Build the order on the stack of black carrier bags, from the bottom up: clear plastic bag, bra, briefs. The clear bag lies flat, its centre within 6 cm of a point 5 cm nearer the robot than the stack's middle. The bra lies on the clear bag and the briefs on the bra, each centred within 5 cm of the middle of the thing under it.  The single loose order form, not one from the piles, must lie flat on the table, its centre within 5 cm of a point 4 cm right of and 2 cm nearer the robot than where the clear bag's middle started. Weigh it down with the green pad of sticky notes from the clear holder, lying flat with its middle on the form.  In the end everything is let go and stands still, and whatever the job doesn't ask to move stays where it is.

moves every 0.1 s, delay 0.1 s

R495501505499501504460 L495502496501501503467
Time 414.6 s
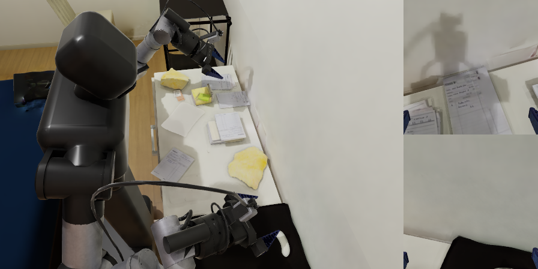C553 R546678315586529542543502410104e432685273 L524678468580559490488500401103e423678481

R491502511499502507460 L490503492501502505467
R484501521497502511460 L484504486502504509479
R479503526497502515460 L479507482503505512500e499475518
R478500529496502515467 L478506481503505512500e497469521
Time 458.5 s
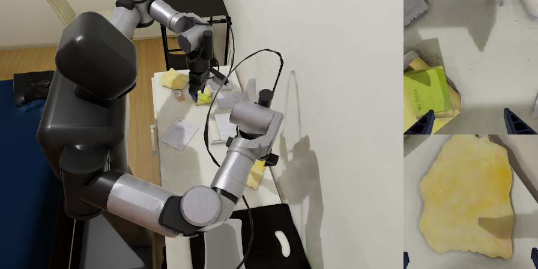C553 R541694369512596526590501456103e500634301 L498702452506600495463497407061e443622490

L503502508500495501500
L504501509500494501500
L504501510501494501500
L503501507501496501500
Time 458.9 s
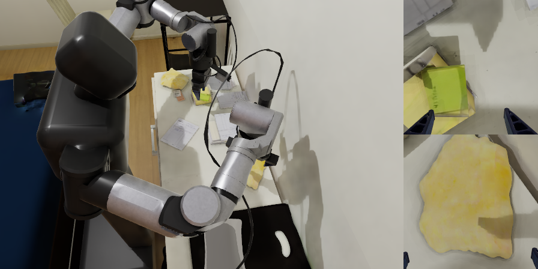C553 R541694369512596526590501456103e500634301 L500702456505600496469498405061e444622490

L503501506500497500500
L503500506500497500500
L502501506500496500500
L502501506500496501500
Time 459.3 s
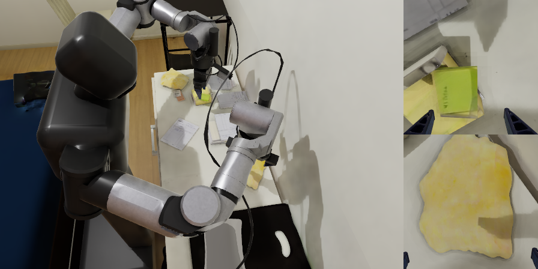C553 R541694369512596526590501456103e500634301 L501703458505600496474498404061e444622490

L502501505500497501500
L501500502
hold
hold
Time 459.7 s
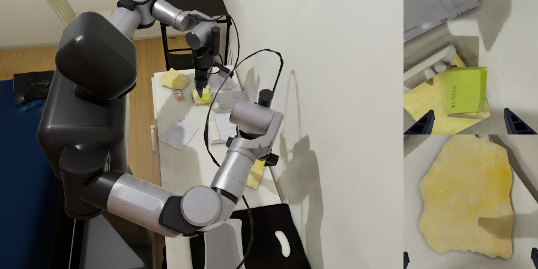C553 R541694369512596526590501456103e500634301 L501703459504600497476498403061e444623490

hold
L501502500500499500494
L502504501500499500494
L503505502
L502503502
L501504501
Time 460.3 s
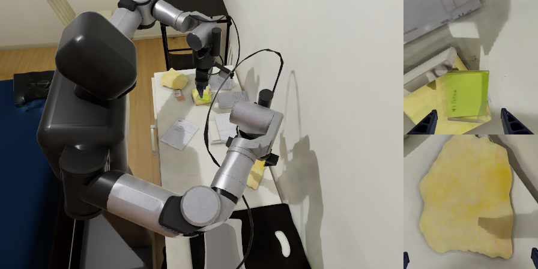C553 R541694369512596526590501456103e500634301 L502704459504600497477498403056e445623490

L501505500
L501506500
L501504501
L500504501
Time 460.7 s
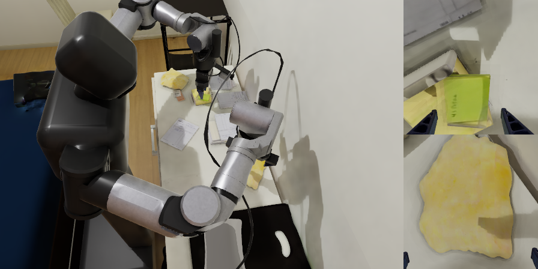C553 R541694369512596526590501456103e500634301 L502706459504600497476498403056e445624490

L501505500
L500506500
L500506500
L500505501
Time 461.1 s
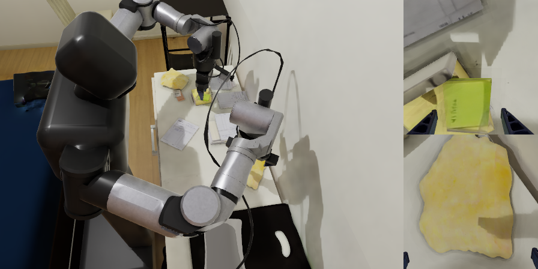C553 R541694369512596526590501456103e500634301 L502708459504600497476498403056e445625490

L500504500
L500504500
L500503500
L500503500
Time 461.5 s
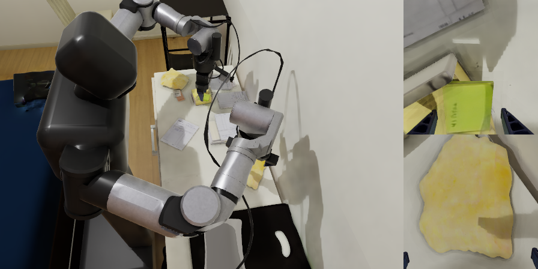C553 R541694369512596526590501456103e500634301 L502709459504600497476498403056e445625490

L501503500
L500503500
L500503500
L500504500
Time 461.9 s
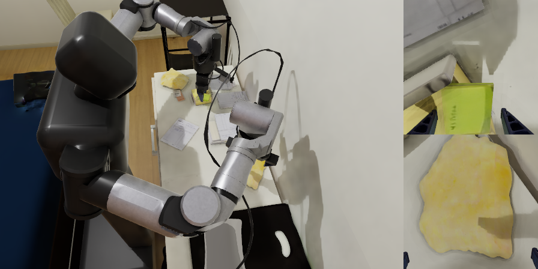C553 R541694369512596526590501456103e500634301 L502710459504600497476498403056e446625490

L500500500
hold
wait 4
L500500500500500500472
L500500500500500500472
